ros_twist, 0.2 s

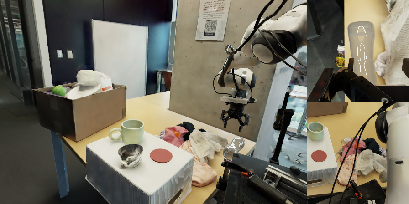R 380 -470 137, -2 35 -94, 96 -25 -11, 79. Camera 328 517 557, 48 -82 -30, -85 -52 5

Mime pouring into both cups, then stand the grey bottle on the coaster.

twist: {linear: {x: -0.035, y: -0.021, z: -0.043}, angular: {x: -0.14, y: 0.07, z: 0.08}}
gripper: {position: 0.080}
